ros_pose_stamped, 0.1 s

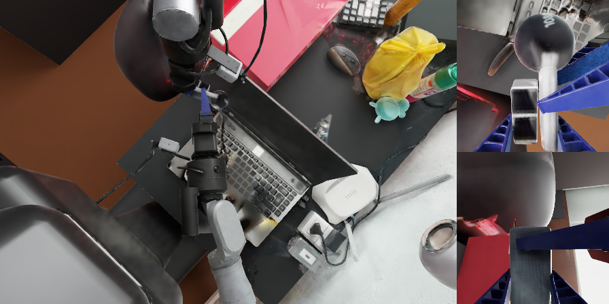R 354 111 188, 62 77 -15, 18 5 98, 36. L 354 142 185, -15 -19 -97, -90 -38 22, 41. Camera 255 -49 873, 6 3 -100, 68 -73 2
right_pose: {position: {x: 0.3536, y: 0.1111, z: 0.1885}, orientation: {x: 0.291, y: 0.701, z: 0.626, w: 0.179}}
right_gripper: {position: 0.0357}
left_pose: {position: {x: 0.3541, y: 0.1423, z: 0.1849}, orientation: {x: 0.832, y: -0.541, z: -0.013, w: 0.122}}
left_gripper: {position: 0.0411}

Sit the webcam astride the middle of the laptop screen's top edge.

right_pose: {position: {x: 0.3540, y: 0.1114, z: 0.1891}, orientation: {x: 0.291, y: 0.700, z: 0.627, w: 0.179}}
right_gripper: {position: 0.0000}
left_pose: {position: {x: 0.3542, y: 0.1422, z: 0.1848}, orientation: {x: 0.832, y: -0.541, z: -0.013, w: 0.122}}
left_gripper: {position: 0.0704}
